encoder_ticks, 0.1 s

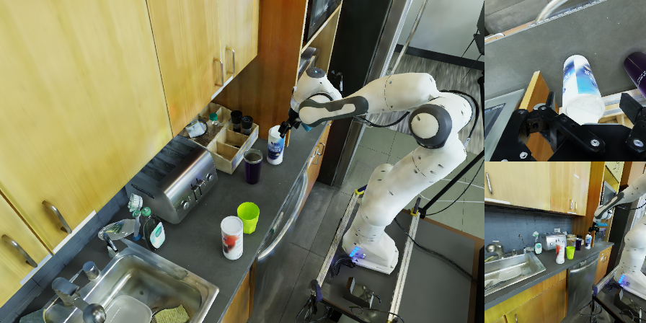R joints 1 -23 -27 -144 -14 137 1, 436 -211 335, 25 -9 -97, 31 95 -1, 86. Camera 80 853 1282, 34 -61 -72, -88 -48 0
2060,1789,1744,411,1894,3611,2060,86

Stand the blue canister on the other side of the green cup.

2068,1794,1739,415,1901,3611,2056,86
